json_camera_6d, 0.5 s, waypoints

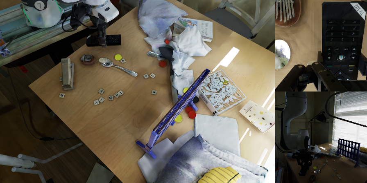R -158 -239 839, -2 47 88, -8 -88 47, 55. Camera 676, 2 -46 -89
{"arm": {"position": [-0.158, -0.239, 0.839], "rotation": [-0.997, 0.058, -0.059, -0.079, -0.880, 0.469], "gripper": 0.055}}

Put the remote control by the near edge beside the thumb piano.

{"arm": {"position": [-0.147, -0.230, 0.861], "rotation": [-0.998, 0.047, -0.042, -0.061, -0.884, 0.463], "gripper": 0.015}}
